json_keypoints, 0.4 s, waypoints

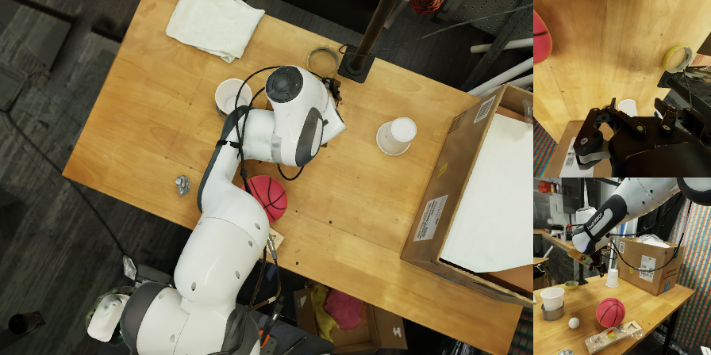R 704 -37 132, 18 -31 -93, 98 17 13, 82. Camera 368 -11 1361, 12 5 -99, 39 -92 0
{"arm": {"points": [682.5, 0.0, 244.2, 654.2, -45.7, 125.4, 753.6, -27.9, 138.6]}}

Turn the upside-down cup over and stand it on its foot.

{"arm": {"points": [694.6, -13.3, 211.6, 670.2, -115.0, 133.6, 769.6, -90.8, 138.1]}}
